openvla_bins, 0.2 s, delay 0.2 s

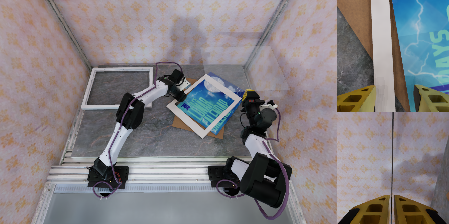R 385 -99 748, -1 -90 43, -1 43 90, 2. L 80 -102 987, 41 16 90, 65 64 -41, 38. Camera 852, 0 -49 -87

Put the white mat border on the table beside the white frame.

128 128 128 128 128 128 0 128 128 129 128 128 129 108
